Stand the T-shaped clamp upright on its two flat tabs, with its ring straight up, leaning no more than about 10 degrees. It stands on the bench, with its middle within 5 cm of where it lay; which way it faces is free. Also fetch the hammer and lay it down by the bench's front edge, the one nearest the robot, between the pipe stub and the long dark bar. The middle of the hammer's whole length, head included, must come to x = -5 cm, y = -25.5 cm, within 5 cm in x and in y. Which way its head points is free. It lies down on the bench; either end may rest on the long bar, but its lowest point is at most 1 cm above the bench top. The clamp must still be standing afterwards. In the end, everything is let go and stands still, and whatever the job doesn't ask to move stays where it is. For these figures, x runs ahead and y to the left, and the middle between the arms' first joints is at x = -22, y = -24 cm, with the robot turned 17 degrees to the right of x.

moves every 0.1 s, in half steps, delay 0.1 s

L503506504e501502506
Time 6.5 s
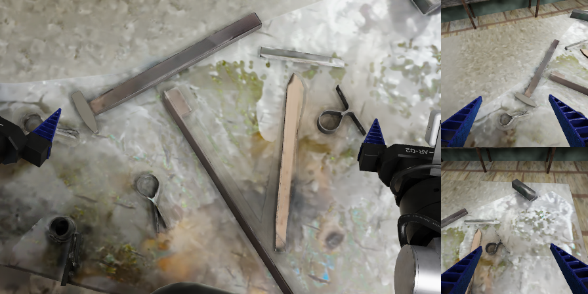C577 R568726309505560580600504491104e554720205 L433723320538557573588502453103e388698210

L514520511496504499500e502510522
L529538523491510498500e505522546
L545554532487516498500e509528569
L562568537484520501500e515530587
L577574538482526503500e521526600
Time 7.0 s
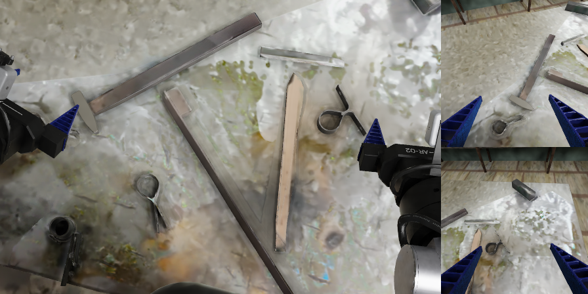C577 R568726309505560580600504491104e554720205 L440732325544561566584498446103e390702220

L583576537481530508500e525520609
L584574535482532512500e530512614
L579568532483534516500e537502615
L568562526484534521500e538492611
L552550525486532523500e538482601
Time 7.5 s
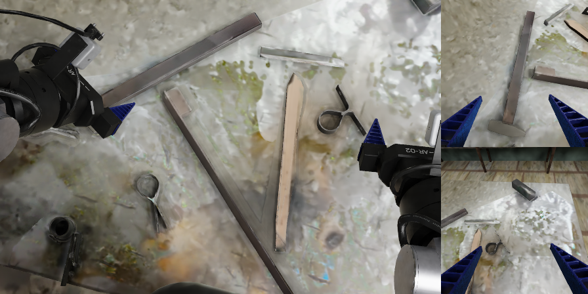C577 R568726309505560580600504491104e554720205 L460751333552575541566496425103e397705246

L535540524490528522500e535478587
L520530521492520522500e530476570
L511520514495514517500e522480551
L504510511498510511500e514486530
L499504504499504504500e507494513
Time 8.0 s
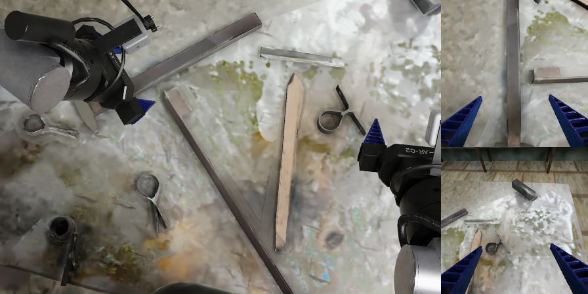C577 R568726309505560580600504491104e554720205 L467759338544586526551500414103e404701264

hold
hold
hold
hold
L498510500500500500460
L498522502500500500460
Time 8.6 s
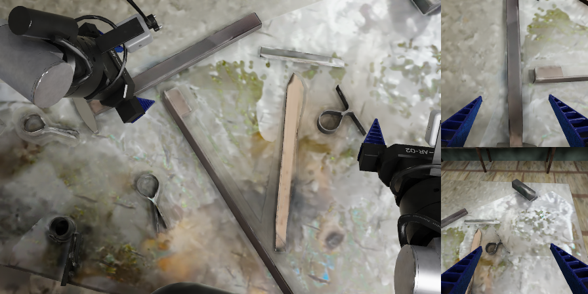C577 R568726309505560580600504491104e554720205 L467759338544586525550500413097e405700266

L500530500498500500460
L500532498498500502480
L500530500500498502492
L500528500
L500526498
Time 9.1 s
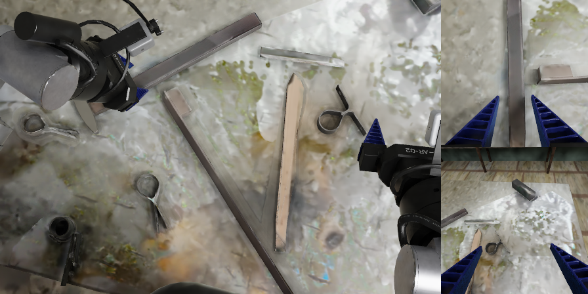C577 R568726309505560580600504491104e554720205 L467766339543586526550501413051e407702265

L500522498
L500516498
L498512498
L500508498498500500460
L500506498498500500460
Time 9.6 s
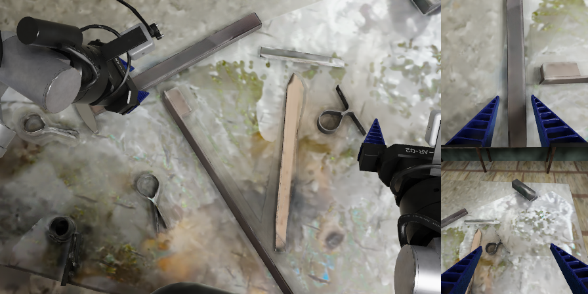C577 R568726309505560580600504491104e554720205 L467769339543587525550500414044e407703264

L502502500500502500463
L502500502500500500475
L502500502500500500474
L502500500500500500474
L502486500
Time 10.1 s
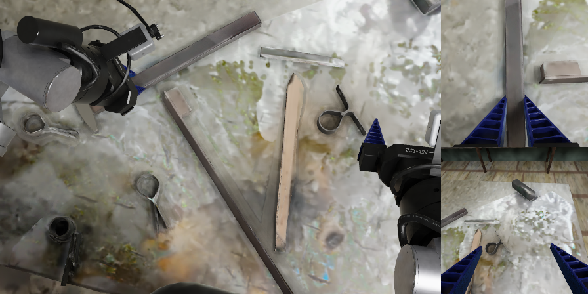C577 R568726309505560580600504491104e554720205 L467770338543587525550500414026e407703265

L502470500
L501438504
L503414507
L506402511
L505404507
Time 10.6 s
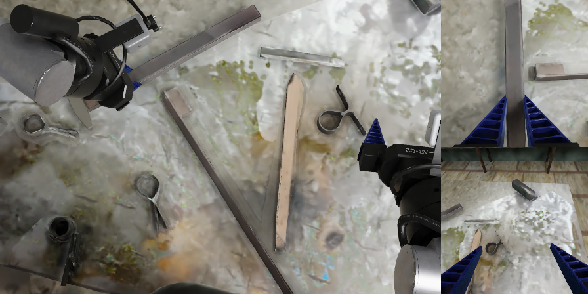C577 R568726309505560580600504491104e554720205 L466758337542588523551499414026e405700266

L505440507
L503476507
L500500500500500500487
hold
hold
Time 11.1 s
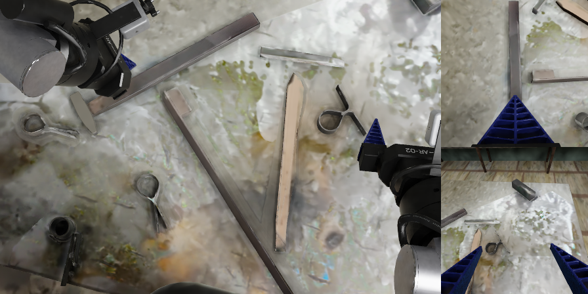C577 R568726309505560580600504491104e554720205 L467749339543587525550500414000e404697269

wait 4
L500510500500500500540
L500522500500500500540
L498530498500500500539
L495530497500498500519
L495528497500498500507
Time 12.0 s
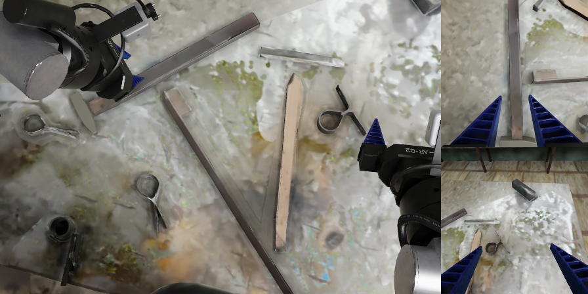C577 R568726309505560580600504491104e554720205 L467752339543586525550500413046e404698268

L497530496
L498530498
L497530496
L497528496
L497530496
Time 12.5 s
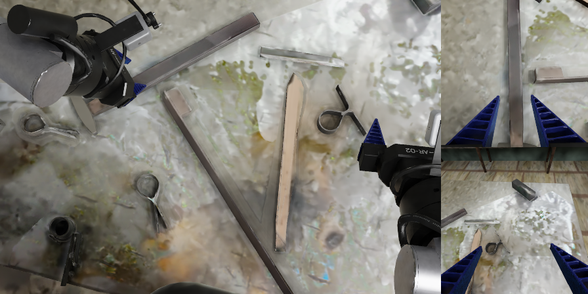C577 R568726309505560580600504491104e554720205 L467759338543586526551500414049e405700266

L496530499
L496530499
L498530498
L497530496
L495526497
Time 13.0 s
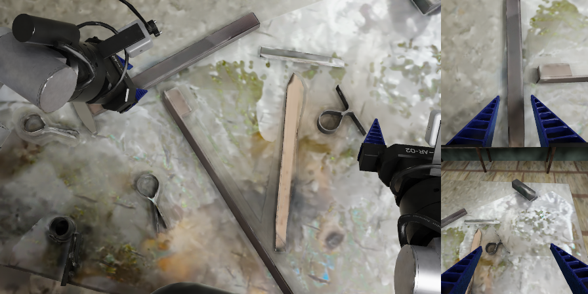C577 R568726309505560580600504491104e554720205 L467766338544586526550500414049e406702264

L495520497
L498514498
L498512498
L498508498500498500460
L498506498500498500460
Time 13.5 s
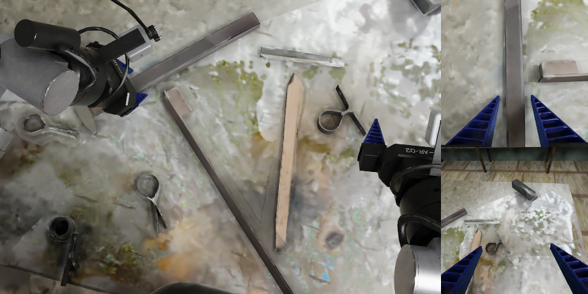C577 R568726309505560580600504491104e554720205 L466769338543586526551500414043e407703264

L500502500500500500464
L500500500500500500474
L500500500500500500474
L500500500500500500474
L500486500
L500470500
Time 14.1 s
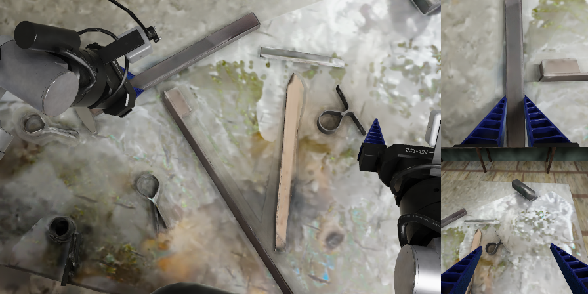C577 R568726309505560580600504491104e554720205 L466770337543587525551500414026e406703264

L501438504
L503414507
L506402511
L506402509
L503440507
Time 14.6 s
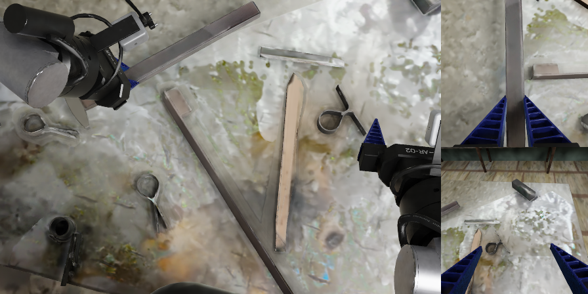C577 R568726309505560580600504491104e554720205 L465754337542587524551499414026e403699266

L503474507
L502494502
L502494502
L502494502
L503494504
L501496504
L500496502
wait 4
L510500488502508502490e498498500
L531504451505532505490e487492498
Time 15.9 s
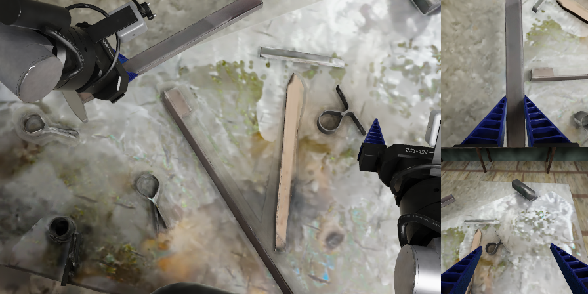C577 R568726309505560580600504491104e554720205 L466749337543587526550500414026e402697267

L555516396508564511490e477486494
L564528337506586511490e465480488
L558536285502598508490e460476485
L538536254495600505490e460474483
L513526253488590500490e464476484
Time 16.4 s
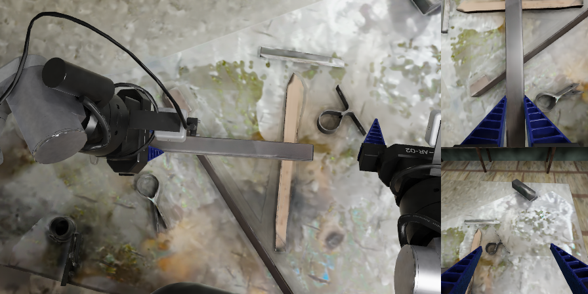C577 R568726309505560580600504491104e554720205 L479753301546589499485507401026e395692265

L496512291485570497490e471480485
L490504363487542496490e482486489
L495502442494516499490e493494495
L497502486
hold
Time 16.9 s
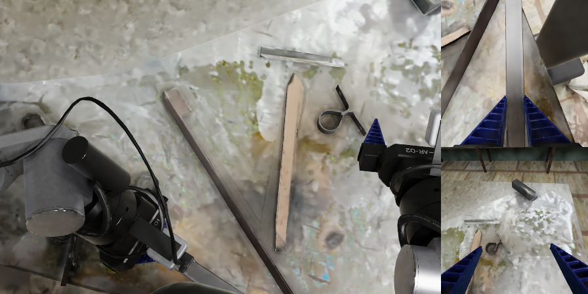C577 R568726309505560580600504491104e554720205 L480755265542587473446500416026e390688263

hold
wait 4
L500510500
L500520500
L500526500
L500526498
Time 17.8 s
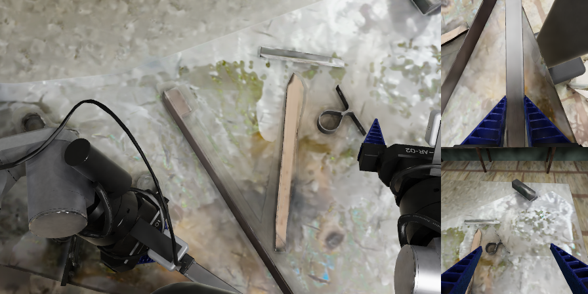C577 R568726309505560580600504491104e554720205 L479758265542587473445500416026e390689263

L500526498
L500526498e498496502
L497526496e499494506
L496524501
L498524500
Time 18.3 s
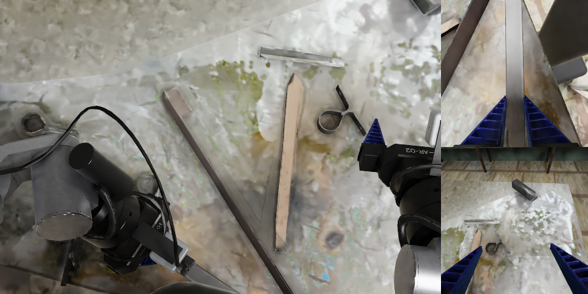C577 R568726309505560580600504491104e554720205 L479764265542587473445500416026e391690263

L500526500
L500522498
L498518498e500492510
L500514498e500488512
L498512500
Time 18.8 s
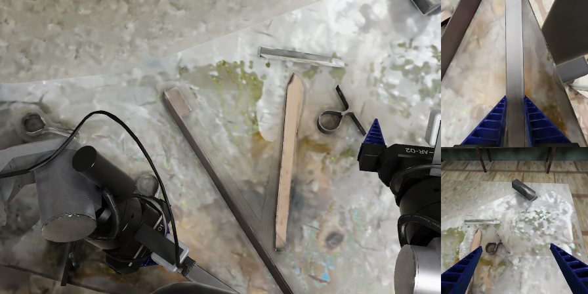C577 R568726309505560580600504491104e554720205 L480768265542587473445500416026e391691263

L500508502
L500504502
L500502502500500498514
L500502500500500498514e500492508
L498502500498500500512e500492508
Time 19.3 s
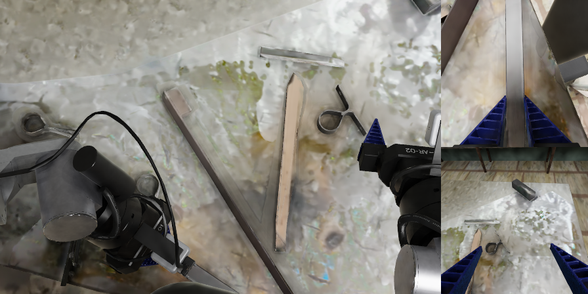C577 R568726309505560580600504491104e554720205 L480770265542586473445501416032e391690264

L496504499
hold
hold
hold
L498480500
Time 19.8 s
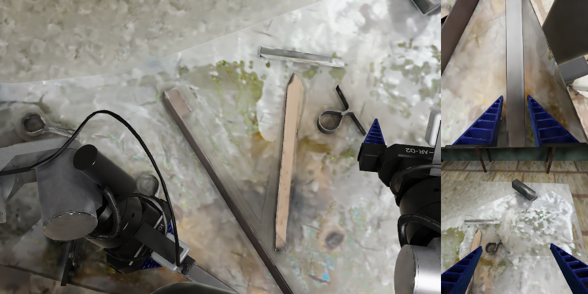C577 R568726309505560580600504491104e554720205 L480770265542586472445500416039e391689265

L498456500
L502420502502500498511
L504398501502500500511
L505390503502502500506
L505390503
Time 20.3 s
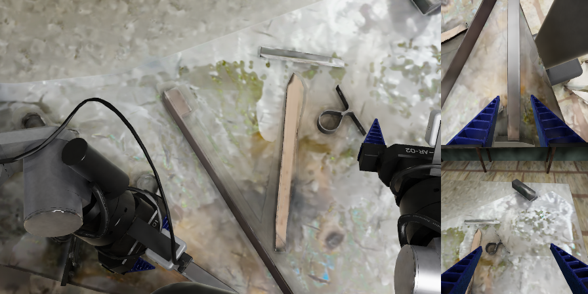C577 R568726309505560580600504491104e554720205 L479753265542587472446499416049e389682267

L503436504
L504478501
Le499490504
Le499490504
hold
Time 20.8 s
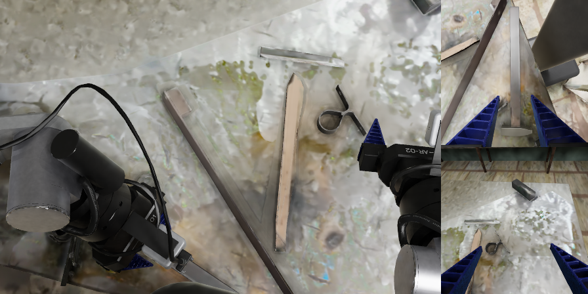C577 R568726309505560580600504491104e554720205 L479743265542587473446500416049e388675271

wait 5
R498502502e500500502
R493512505496504503500e501500504
R486526511493508507500e502500508
R477536517492508510500e500498512
R473544519489512508500e501498516
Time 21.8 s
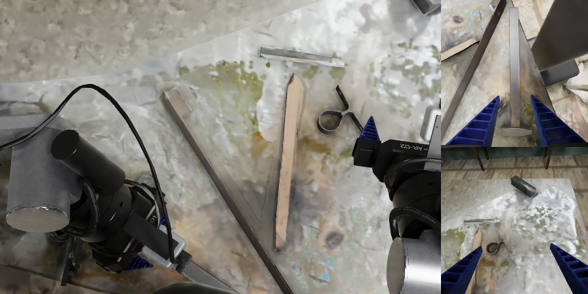C577 R566729310506562578599507487104e554719206 L479742265542587472445500416049e388675271

R467552521489514508500e501498518
R459556522489516506500e502498520
R461562520487518505500e503496524
R459560518490518502500e503496526
R462560515491518498500e503496524
